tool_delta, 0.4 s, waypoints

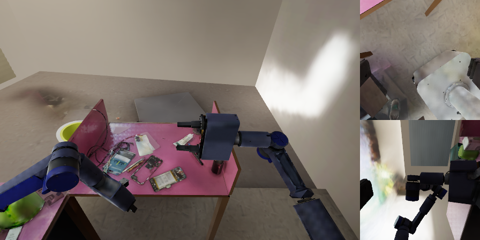R 15 333 371, -100 0 0, 0 100 0, 82. L -166 568 297, 30 95 9, 83 -21 -52, 82. Base. Camera 710, 2 59 81, 100 -3 0

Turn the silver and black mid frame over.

R500500500500500500500 L500500501500500500500 B519500500
